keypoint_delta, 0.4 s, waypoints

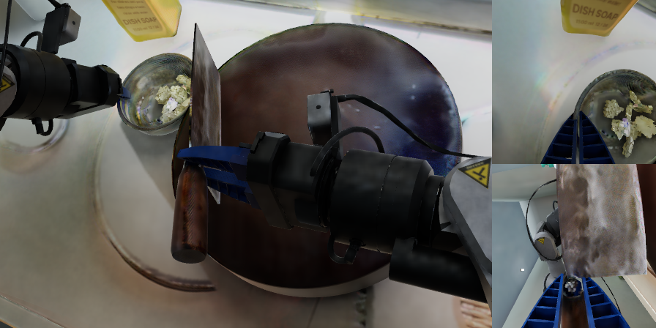R -218 505 281, -93 2 37, -4 99 -14, 23. L -403 655 501, 21 88 42, 98 -22 -3, 3. Camera 693, -27 85 46, 95 30 0

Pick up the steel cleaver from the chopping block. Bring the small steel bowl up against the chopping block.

R539498504496524488498478495 L500500500496501500504499500
